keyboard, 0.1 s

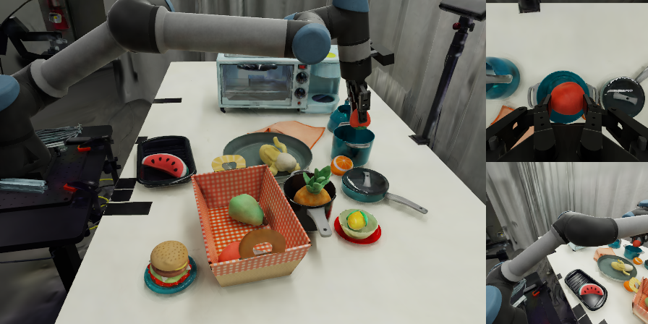R 312 391 864, 24 97 1, 4 0 -100, 43. Camera 542, 0 54 84, 100 0 0

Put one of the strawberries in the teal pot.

> d1 f7 w1 x40
